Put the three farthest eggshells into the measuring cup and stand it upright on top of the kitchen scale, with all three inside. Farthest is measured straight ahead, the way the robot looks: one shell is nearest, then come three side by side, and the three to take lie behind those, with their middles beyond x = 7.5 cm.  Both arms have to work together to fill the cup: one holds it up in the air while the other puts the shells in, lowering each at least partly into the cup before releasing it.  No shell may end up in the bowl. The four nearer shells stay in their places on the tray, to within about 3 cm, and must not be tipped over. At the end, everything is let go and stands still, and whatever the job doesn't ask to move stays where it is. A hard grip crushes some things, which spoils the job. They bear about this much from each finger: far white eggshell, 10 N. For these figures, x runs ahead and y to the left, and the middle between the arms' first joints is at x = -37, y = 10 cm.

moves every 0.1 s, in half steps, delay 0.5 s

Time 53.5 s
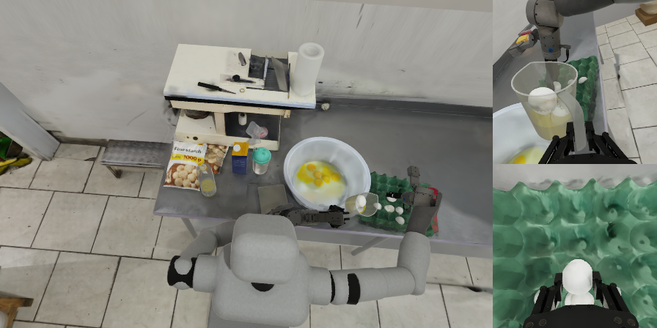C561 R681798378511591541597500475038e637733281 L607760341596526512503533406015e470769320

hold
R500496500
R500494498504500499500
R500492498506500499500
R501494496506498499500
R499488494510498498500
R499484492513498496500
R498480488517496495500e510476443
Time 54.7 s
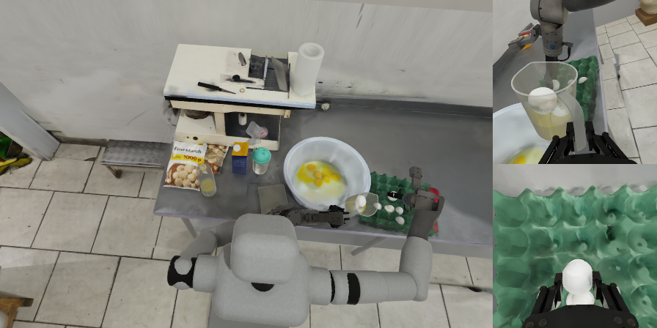C561 R680795378511587547597501476038e638733275 L607760341596526512503533406015e470769320

R486456470522490496500
R482444467516488497500
R479434463512486498500
R477424465510484498500
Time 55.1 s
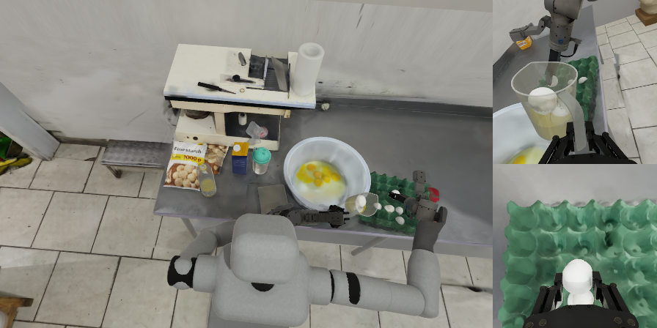C561 R679788377512579561598501479038e638729263 L607760341596526512503533406015e470769320

R477426463508484501500
R475426464506482501500
R475428464506482499500
R469428465508484499500
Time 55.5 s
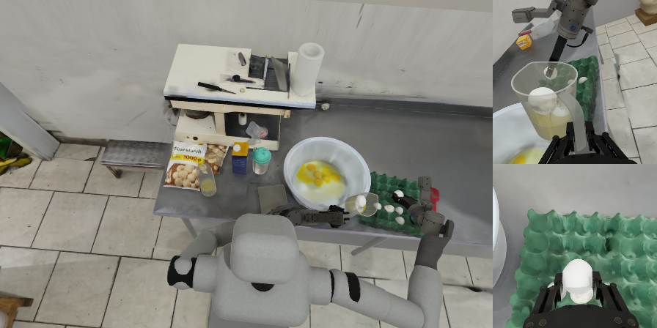C561 R676777371509569572599500487038e636731251 L607760341596526512503533406015e470769320

R465432464508484501500
R459436463508484501500
R457438463508484499500
R447446463508484499500
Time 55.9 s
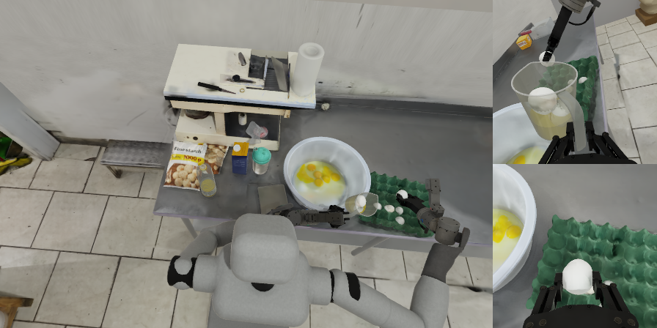C561 R671763365500565576600501499038e634730245 L607760341596526512503533406015e470769320

R441450464508486501500
R434460463508486501500
R431466466508488501500
R427472466508488501500
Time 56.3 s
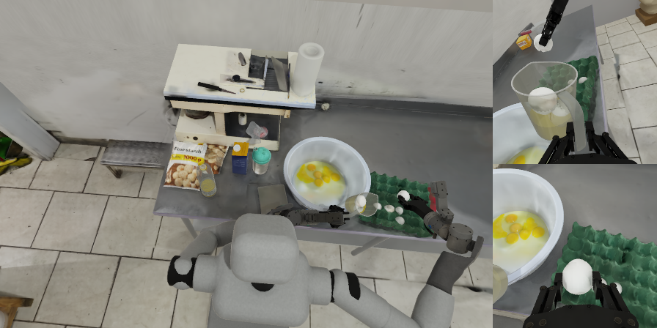C561 R662747357489560579599501513038e631729239 L607760341596526512503533406015e470769320

R425474469509488503500
R430484474507490503500e471502465
R433494480504492501500e472498467
R447512487502494500500
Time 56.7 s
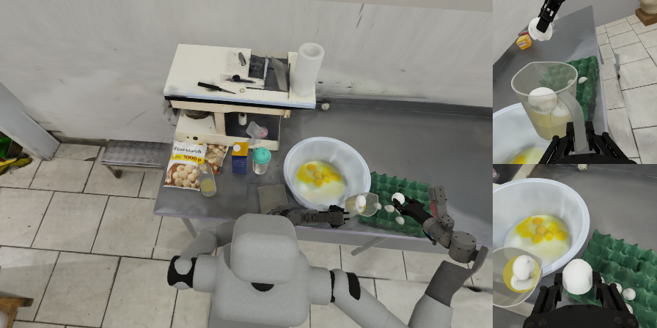C561 R649738350480556581597500524038e627731233 L607760341596526512503533406015e470769320

R455518496
R466520502
R472520503
R484512503
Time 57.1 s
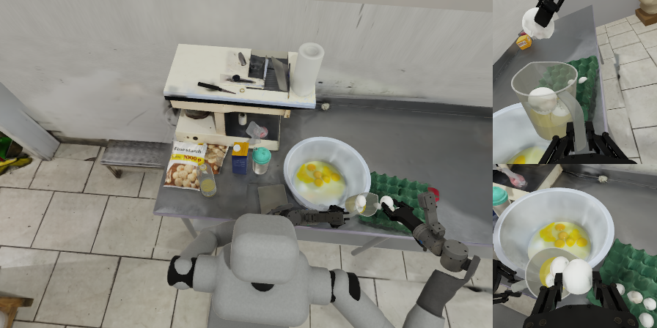C561 R635733345473551582595500531038e621734227 L607760341596526512503533406015e470769320

R494504501e499494494
Re501492496
hold
hold
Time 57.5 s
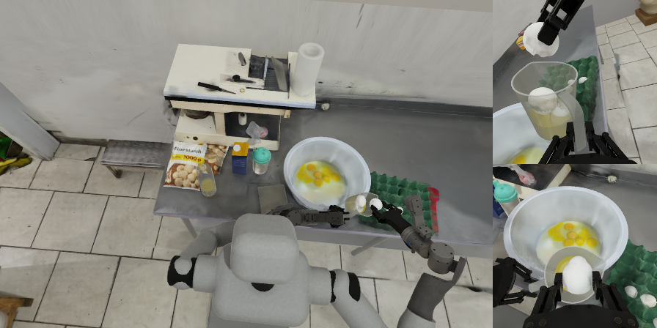C561 R626736344471550582594500533038e617736223 L607760341596526512503533406015e470769320

hold
R498516511
R495532519
R490546524
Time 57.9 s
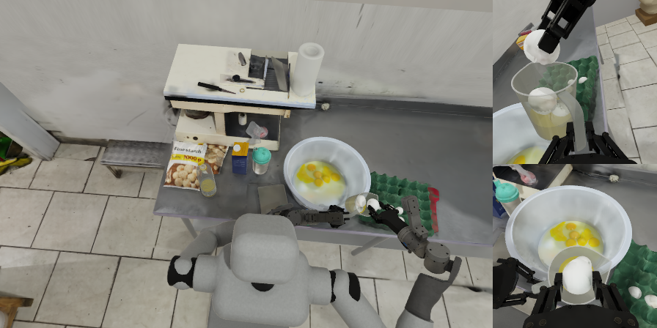C561 R625737344471550581594500533038e616736223 L607760341596526512503533406015e470769320

R489548526
R490542522
R493534518
R497518509500500500514
R498506502500500500511
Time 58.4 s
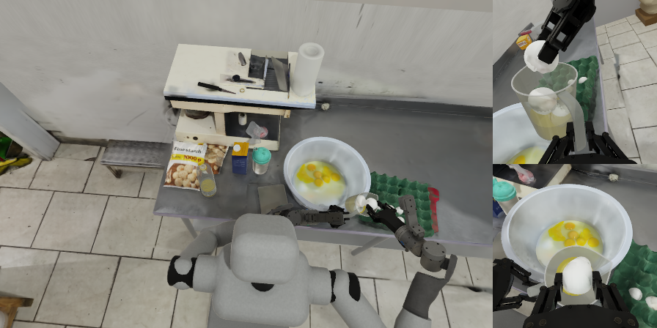C561 R625742347472550582594500533038e616736223 L607760341596526512503533406015e470769320

R500502500500500500507
hold
hold
hold
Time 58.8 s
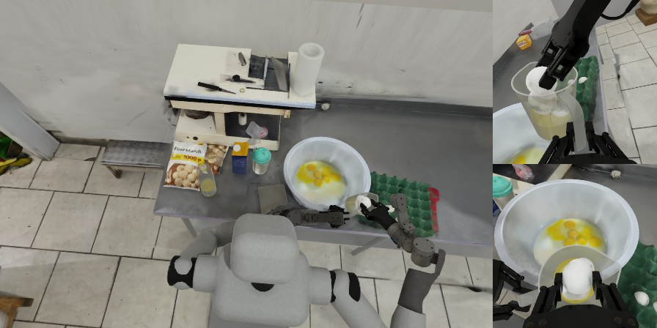C561 R623749351471550582594500533039e616738224 L607760341596526512503533406015e470769320

hold
R504482491
R509464480
R514442467
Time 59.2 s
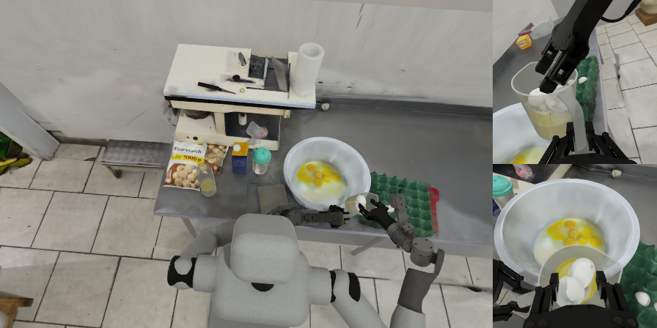C561 R623749351471550582594500533048e616738224 L607760341596526512503533406015e470769320

R519432460
R537438459 L474496505493498497490e472496511
R552448462 L449492511489496496490e450502507
R552466470 L415486524484494493490
R541478480 L391480526476492488490
R523492490e504468489 L374482531474488489490
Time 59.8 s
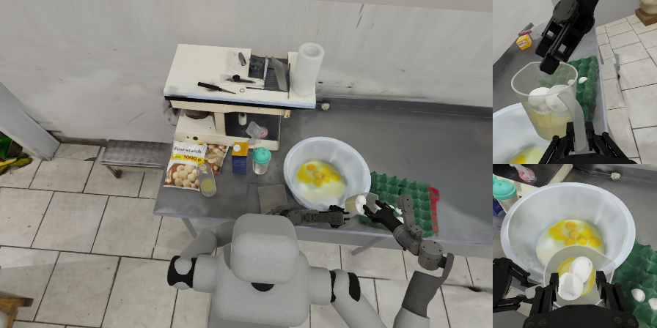C561 R624743347471550581594500534048e616737223 L607760341596526512503533406015e470769320

R508496497e502468487 L368482532476488488490
R502504498 L366482534480486489490
L366484536482482493490
L366486534489480494490e415498422
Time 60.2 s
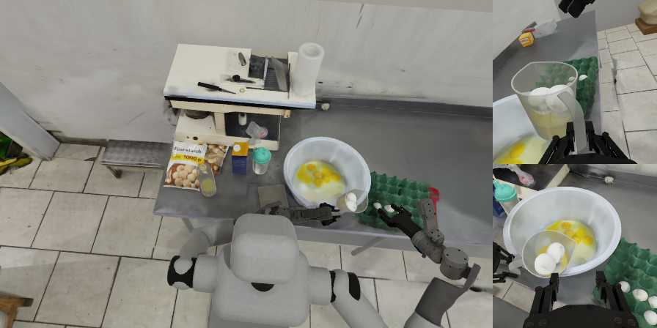C561 R633732339471550582594500533048e617732222 L595758344597523512507523403015e458771319

Re501480494 L366488536493478495490e418490415
Re501478492 L367498538496474499490
L369504538498472500490
L390544530498470500490
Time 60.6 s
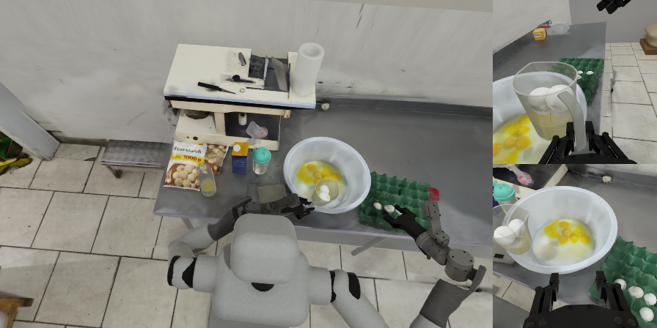C561 R635731338471550582594500533048e617728220 L569755350597518517517505402015e438773308

L411580522500470500490
L458618504496474503490
L493632495494478503490e521510425
L518626485494482499490e544524437
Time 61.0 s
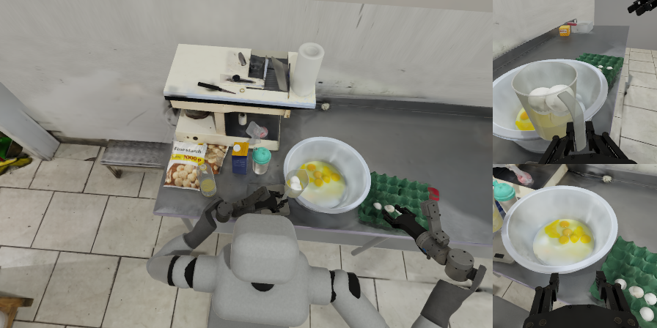C561 R635732338471550581594500533048e617726219 L545753357594517530530500405015e422771294

L520616488495478497490
L523590490496482499490
Re501490496 L521568490496488499490
Re501490496 L511530496498494498490
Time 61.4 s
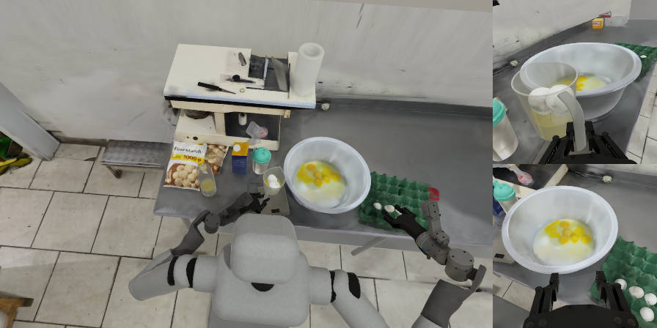C561 R635731338471550581594500533048e617726219 L527769363584517551551502414015e413766275

L505514495
hold
hold
hold
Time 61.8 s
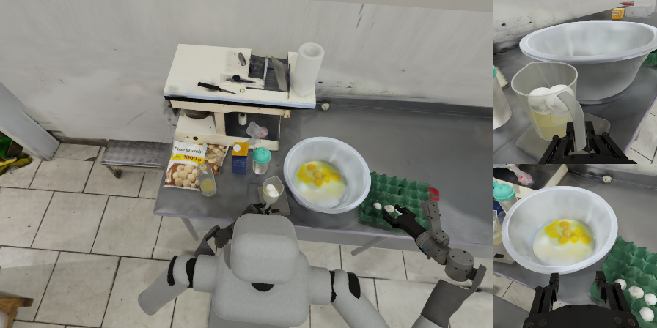C561 R635731339471550582594500533048e617725219 L531789362577517562563501422015e421770266

L511512502
L517524505
L519528507
L519528507
L511522506
L505516503
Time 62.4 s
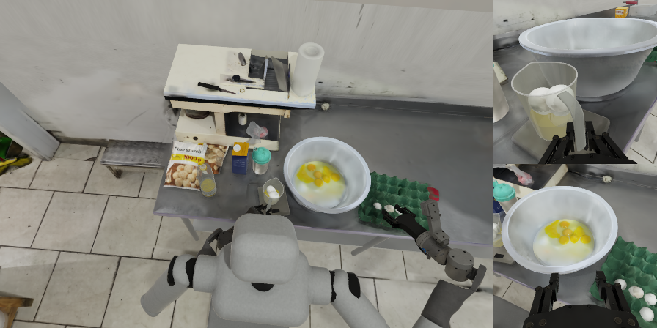C561 R635731339471550582594500533048e617724219 L532792362576517563564500423015e424771265

L502510502
L502508500
L500506500
L500506498
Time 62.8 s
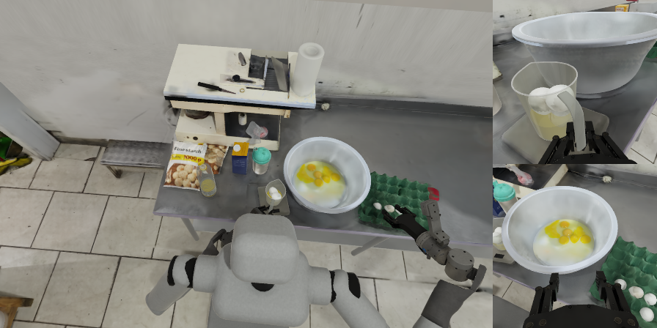C561 R635731339471550582594500533048e617724219 L535798362576517563564500423015e427773266

L500506498
L500506498
L500506498
L500506498
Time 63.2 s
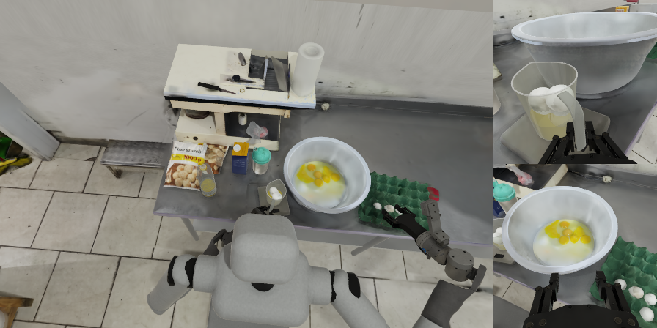C561 R635731339471550582594500533048e617724219 L536798363576517563564500423015e428773266

L500506500
L500506500
L498504500
L498504498
L498504498
L498504498
L498504498
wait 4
L500502500500500500520
L500502500500500500520
L500500500500500500516
L502488502
L502490502
L502494502
L500496502
L486490490
L474486478
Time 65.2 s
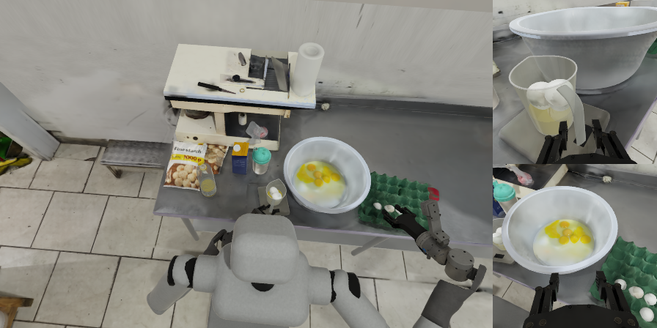C561 R635731339471550582594500533048e617724219 L536800363576518563564500423033e428773266

L459484467
L452482460
L459486467
L469490473
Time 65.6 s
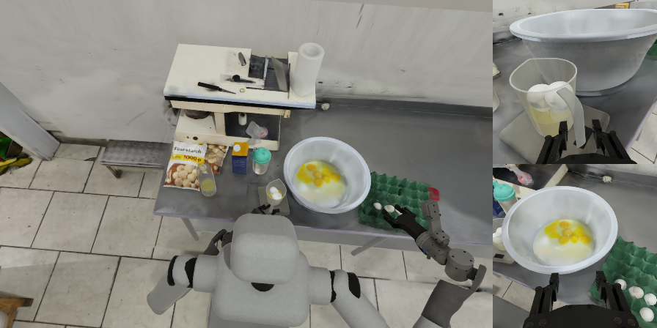C561 R635731339471550582594500533048e617724219 L536800363576518563564500423033e428773266

L483494487
L493498495
hold
hold
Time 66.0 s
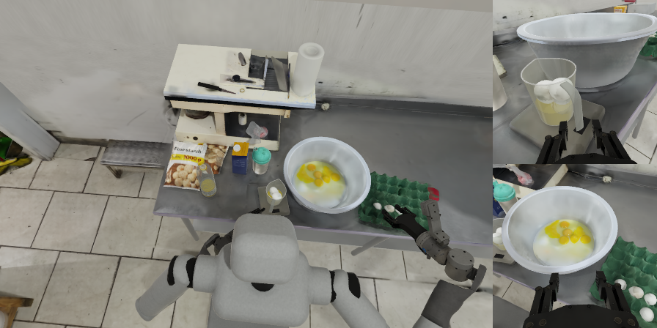C561 R635731339471550582594500533048e617724219 L529796357576517563564500423033e420768262

hold
hold
hold
hold
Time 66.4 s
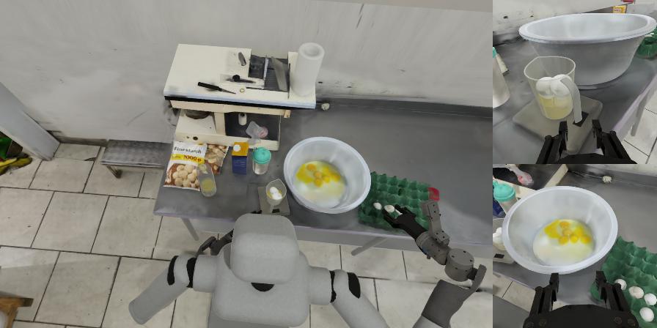C561 R635731339471550582594500533048e617724219 L525795354576517563564500423033e416764259

hold
hold
hold
hold
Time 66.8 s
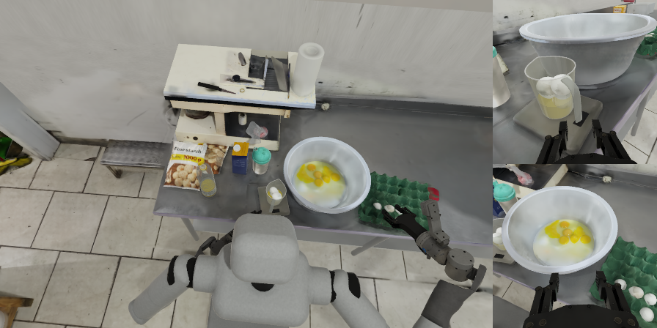C561 R635731339471550582594500533048e617724219 L525795354576517563564500423033e416764259

hold
hold
hold
hold
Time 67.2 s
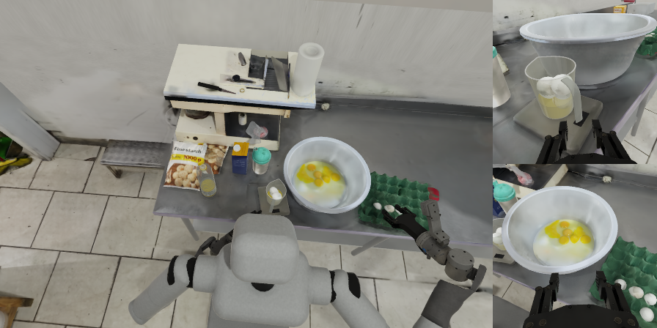C561 R635731339471550582594500533048e617724219 L525795354576517563564500423033e416764259

done
